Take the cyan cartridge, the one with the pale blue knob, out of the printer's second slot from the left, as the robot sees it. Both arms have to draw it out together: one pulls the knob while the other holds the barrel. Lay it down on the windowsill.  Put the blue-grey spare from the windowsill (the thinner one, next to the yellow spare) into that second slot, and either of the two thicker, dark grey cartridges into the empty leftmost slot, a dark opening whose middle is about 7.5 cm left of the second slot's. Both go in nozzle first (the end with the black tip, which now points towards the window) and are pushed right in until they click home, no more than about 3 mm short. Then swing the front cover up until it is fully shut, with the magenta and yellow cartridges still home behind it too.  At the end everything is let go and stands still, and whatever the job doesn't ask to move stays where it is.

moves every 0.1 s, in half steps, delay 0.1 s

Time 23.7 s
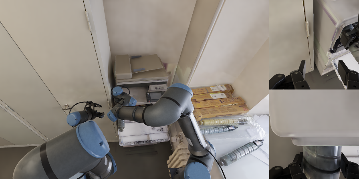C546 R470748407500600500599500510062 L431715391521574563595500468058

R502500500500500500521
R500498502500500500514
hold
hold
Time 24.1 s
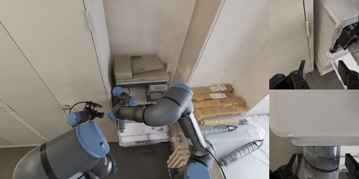C546 R470747407500600500599500510080 L431715391521574563595500468058

hold
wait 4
R500492498
R500484498
R501480498
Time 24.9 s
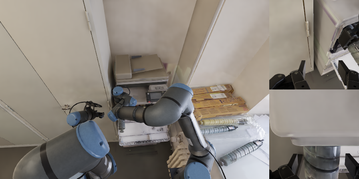C546 R470746407500600500599500511080 L431715391521574563595500468058

R500482498
R498484499
R498484499
R498486499
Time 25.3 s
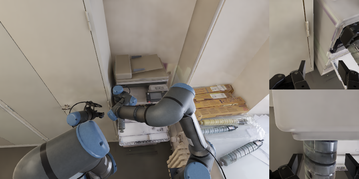C546 R470744406500600500599500511080 L431715391521574563595500468058

R498486499
R498488499
R498488499
R498490499
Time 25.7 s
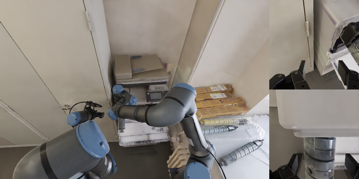C546 R470741406500600500599500511080 L431715391521574563595500468058

R496490499
R496492499
R496492499
R498492499
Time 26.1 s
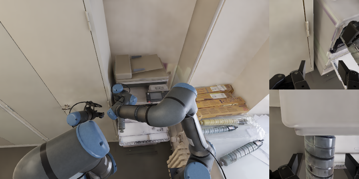C546 R470740406500600500599500511080 L431715391521574563595500468058

R498492499
R498492499
R498494499
R498492500
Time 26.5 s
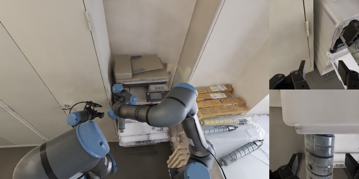C546 R470739406500600500599500511080 L431715391521574563595500468058

R498492500
R498492500
R498494499
R498494499
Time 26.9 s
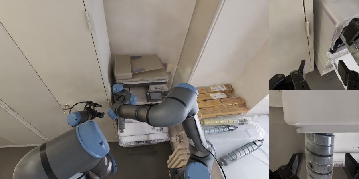C546 R470738406500600500599500511080 L431715391521574563595500468058

R498494499
R498496500
hold
hold
